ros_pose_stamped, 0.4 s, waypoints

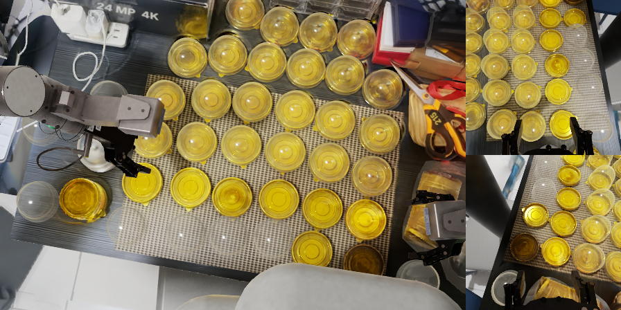R 206 -201 102, -5 59 -81, 99 11 1, 70. L 304 211 133, -7 -57 -82, -99 14 -1, 70. Camera 93 69 1116, 20 1 -98, 6 -100 0
right_pose: {position: {x: 0.2057, y: -0.2009, z: 0.1019}, orientation: {x: -0.632, y: -0.710, z: -0.211, w: 0.227}}
right_gripper: {position: 0.0702}
left_pose: {position: {x: 0.3043, y: 0.2107, z: 0.1326}, orientation: {x: 0.626, y: -0.720, z: 0.199, w: 0.224}}
left_gripper: {position: 0.0702}

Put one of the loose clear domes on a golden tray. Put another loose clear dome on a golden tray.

right_pose: {position: {x: 0.1657, y: -0.2298, z: 0.0887}, orientation: {x: -0.401, y: -0.891, z: -0.091, w: 0.191}}
left_pose: {position: {x: 0.2394, y: 0.2273, z: 0.1041}, orientation: {x: 0.535, y: -0.801, z: 0.149, w: 0.224}}
